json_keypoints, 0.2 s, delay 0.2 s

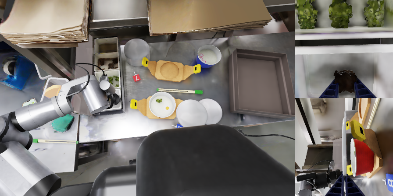R 176 -230 153, 88 48 -5, -4 -2 -100, 4. L 362 199 86, 21 0 -98, 0 -100 0, 23. Camera 136 33 819, 30 -3 -95, -11 -99 0
{"right": {"points": [70.7, -287.4, 159.2, 176.4, -229.6, 165.5, 175.4, -230.2, 141.2]}, "left": {"points": [336.7, 199.6, 203.2, 361.6, 177.9, 85.8, 361.7, 220.9, 85.7]}}

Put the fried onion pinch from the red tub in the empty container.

{"right": {"points": [70.7, -287.3, 159.3, 176.3, -229.6, 163.5, 175.5, -230.0, 143.5]}, "left": {"points": [337.9, 199.2, 203.9, 363.0, 171.6, 86.6, 362.7, 226.7, 86.5]}}
